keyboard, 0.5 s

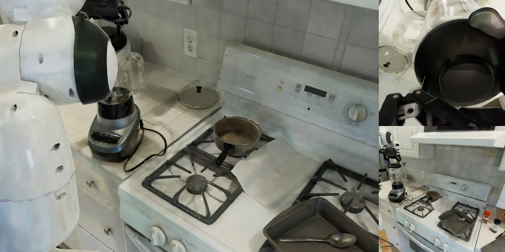R -244 433 1021, 0 94 34, -100 0 -1, 85. Camera 827, 0 60 80, 100 0 0

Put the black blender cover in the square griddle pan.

> x39
